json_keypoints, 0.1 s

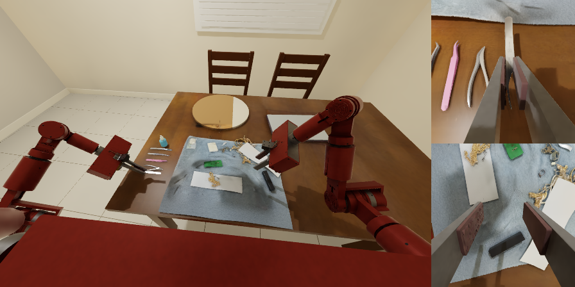R 449 -132 140, 10 41 -91, 97 -23 0, 44. L 415 354 51, 0 -69 -72, -100 1 -1, 8. Base. Head 6 49. Camera 112 5 616, 66 6 -75, 9 -100 0
{"right": {"points": [437.2, -180.5, 249.4, 417.6, -124.3, 140.4, 480.1, -139.0, 140.5]}, "left": {"points": [415.1, 436.8, 137.7, 400.9, 353.7, 51.2, 428.7, 353.5, 51.3]}, "base": [0.0, 0.0, 0.000], "head": [0.099, 0.851]}

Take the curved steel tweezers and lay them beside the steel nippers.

{"right": {"points": [434.8, -193.2, 249.4, 416.4, -136.4, 140.4, 478.7, -152.5, 140.5]}, "left": {"points": [412.7, 442.5, 115.0, 402.5, 358.5, 29.2, 422.5, 358.4, 29.3]}, "base": [0.0, 0.0, 0.001], "head": [0.099, 0.849]}
